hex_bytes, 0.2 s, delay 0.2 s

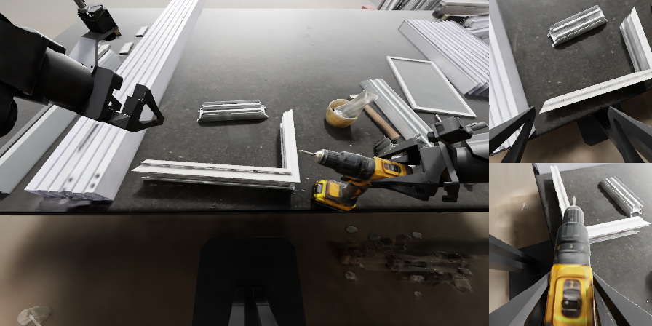R 275 286 143, -70 68 23, 31 -1 95, 50. L -203 205 227, 18 88 45, 93 0 -37, 99. Base. Camera 481, 0 87 50, 100 0 0

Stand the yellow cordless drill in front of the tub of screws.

88497B7967177BD8D9E978008008008008008000298008017FD
